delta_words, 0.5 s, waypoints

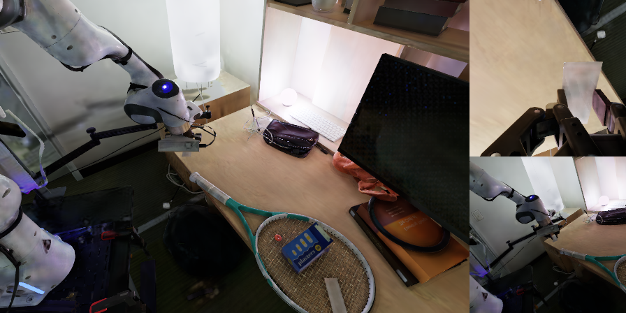R -192 633 711, 0 94 34, -100 0 -1, 34. Camera 715, 0 69 72, 100 0 0

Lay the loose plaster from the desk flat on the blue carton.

R right 142 up 23 near 137 ccw 9 close 34
